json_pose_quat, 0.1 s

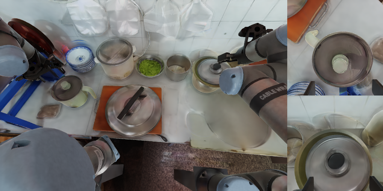R 542 -362 261, 47 0 -88, 0 -100 0, 88. L 416 479 258, 12 5 -99, -64 77 -4, 88. Camera 75 1 766, 46 6 -89, 8 -100 -3
{"right": {"position": [0.542, -0.362, 0.261], "rotation": [0.000, -0.970, 0.002, -0.244], "gripper": 0.088}, "left": {"position": [0.416, 0.479, 0.258], "rotation": [0.062, -0.340, 0.938, 0.002], "gripper": 0.088}}

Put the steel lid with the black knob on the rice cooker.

{"right": {"position": [0.551, -0.359, 0.245], "rotation": [-0.001, -0.970, 0.003, -0.245]}}
